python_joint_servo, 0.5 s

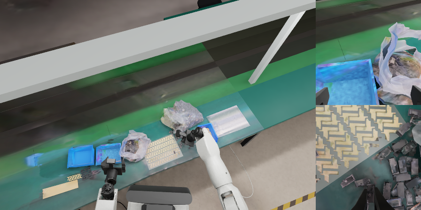R joints -19 -27 27 80 31 -25 75, 588 -155 41, 7 40 -91, 99 -16 0, 8. L joints -37 5 4 -129 6 24 -1, 406 264 173, 92 3 -38, 2 -100 -1, 89. Camera 78 9 1430, 49 2 -87, 6 -100 1
right.servo_j([-0.336, -0.464, 0.475, 1.404, 0.533, -0.437, 1.304])
right.gripper.move(0.008)
left.servo_j([-0.643, 0.086, 0.067, -2.244, 0.099, 0.424, -0.016])
left.gripper.move(0.089)

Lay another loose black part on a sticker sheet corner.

right.servo_j([-0.380, -0.416, 0.525, 1.401, 0.561, -0.473, 1.317])
right.gripper.move(0.000)
left.servo_j([-0.639, 0.085, 0.066, -2.243, 0.100, 0.424, -0.014])
